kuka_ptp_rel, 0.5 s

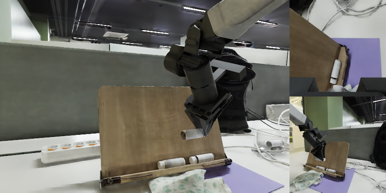R joints 7 100 75 -48 39 85, 384 -24 145, 31 -60 -74, -95 -20 -23, 20. Camera -9 322 281, 91 -41 -10, -40 -91 3

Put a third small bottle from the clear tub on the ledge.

PTP_REL {A1 13.70, A2 15.05, A3 14.20, A4 -8.36, A5 -3.21, A6 17.59}
GRIP(8.9)
